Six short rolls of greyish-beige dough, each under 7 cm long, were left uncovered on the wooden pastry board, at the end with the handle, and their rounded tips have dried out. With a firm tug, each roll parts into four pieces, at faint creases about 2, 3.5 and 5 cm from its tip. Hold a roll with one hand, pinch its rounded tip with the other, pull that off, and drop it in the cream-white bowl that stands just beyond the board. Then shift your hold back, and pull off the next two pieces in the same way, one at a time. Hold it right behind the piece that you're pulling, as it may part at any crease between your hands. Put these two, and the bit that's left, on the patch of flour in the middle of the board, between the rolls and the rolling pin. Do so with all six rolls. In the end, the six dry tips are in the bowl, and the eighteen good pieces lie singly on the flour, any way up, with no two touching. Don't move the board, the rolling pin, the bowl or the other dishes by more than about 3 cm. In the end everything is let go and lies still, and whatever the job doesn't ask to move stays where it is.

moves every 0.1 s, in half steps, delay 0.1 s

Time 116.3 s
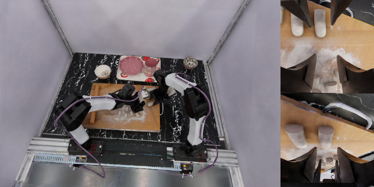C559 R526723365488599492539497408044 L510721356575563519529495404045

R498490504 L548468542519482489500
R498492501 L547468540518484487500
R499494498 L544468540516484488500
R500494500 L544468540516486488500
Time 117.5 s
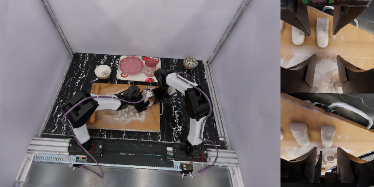C559 R526722366487599494539499408044 L516723359574562525535497406045

L517474520510494493500
L508486514506496495500
L502494506
hold
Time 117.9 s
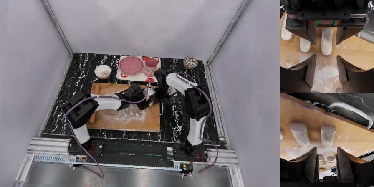C559 R526722366487599494539499408044 L519719363576557531538501407045

L498504497
L498506494
L498506494
L498506494
L496506495
L496506495
L496506495
L496506495
L496504495
L496506495
L496504495
L496506495
L498504497
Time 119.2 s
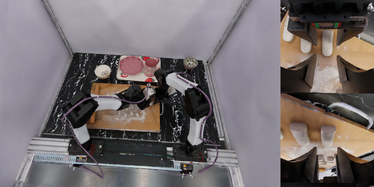C559 R526722366487599494539499408044 L520718363576557532538501407045

L498502497
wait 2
R502510499 L510510503
R502518499 L518518507498502501500
R502524499 L524524509
R502528499 L529516513502504499500
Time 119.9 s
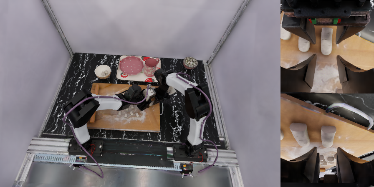C559 R526723366487599494539499408044 L519723362574560529537499407045

R502524499 L533494518505502494500
R502526499 L531480522508502491500
R502528499 L527482520510502490500
R502532499 L524488519508502491500
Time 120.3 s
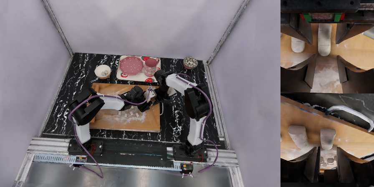C559 R527724366487599495539500408044 L520726362574561528537499407045

R503536498 L522496516507502492500
R503538498 L518498514505500494500
R505534496493500498500 L518492514507500492500
R503528498493500498500 L514492512505500494500
